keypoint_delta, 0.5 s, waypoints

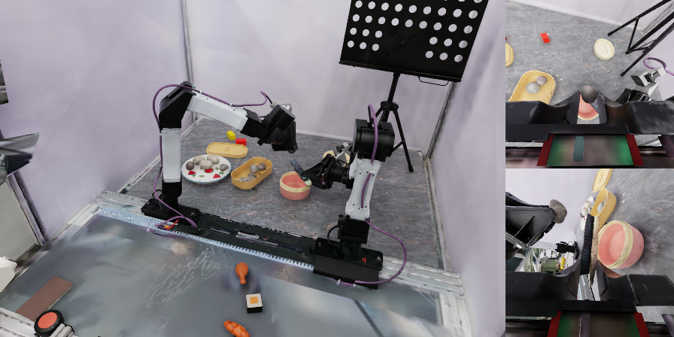R 195 713 1014, -80 17 58, 36 90 23, 32. L 142 636 1090, 47 45 76, 88 -28 -38, 34. Camera 817, 0 56 83, 100 0 0

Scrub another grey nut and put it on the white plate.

R500500500512529508489471493 L510517489485489511546471489
